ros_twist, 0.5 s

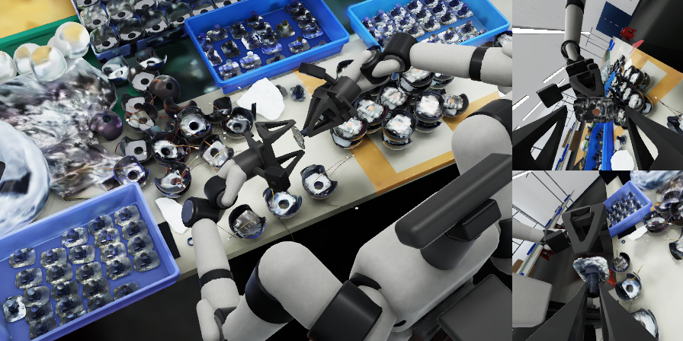R 389 -123 237, -14 93 -33, 76 -11 -64, 15. L 392 -86 236, -10 -99 8, -42 -3 -91, 77. Camera -141 409 1282, 42 -31 -85, -59 -80 0

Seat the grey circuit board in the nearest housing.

right_twist: {linear: {x: 0.000, y: 0.000, z: 0.000}, angular: {x: 0.00, y: 0.00, z: 0.00}}
right_gripper: {position: 0.000}
left_twist: {linear: {x: -0.002, y: -0.010, z: 0.001}, angular: {x: 0.00, y: -0.01, z: 0.01}}
left_gripper: {position: 0.046}
